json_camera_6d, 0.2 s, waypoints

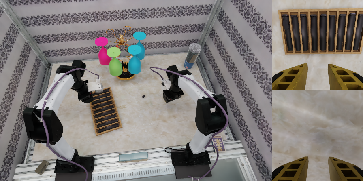R 205 52 955, -2 47 88, 92 -34 20, 30. L -253 37 886, 19 47 86, 30 81 -51, 30. Camera 933, 0 -53 -85
{"right": {"position": [0.205, 0.052, 0.955], "rotation": [-0.392, -0.814, 0.429, 0.920, -0.339, 0.198], "gripper": 0.030}, "left": {"position": [-0.253, 0.037, 0.886], "rotation": [0.934, -0.357, -0.012, 0.302, 0.806, -0.509], "gripper": 0.030}}

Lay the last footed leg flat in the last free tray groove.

{"right": {"position": [0.205, 0.052, 0.955], "rotation": [-0.392, -0.814, 0.428, 0.920, -0.339, 0.198], "gripper": 0.029}, "left": {"position": [-0.255, 0.048, 0.874], "rotation": [0.931, -0.363, 0.026, 0.325, 0.798, -0.508], "gripper": 0.031}}
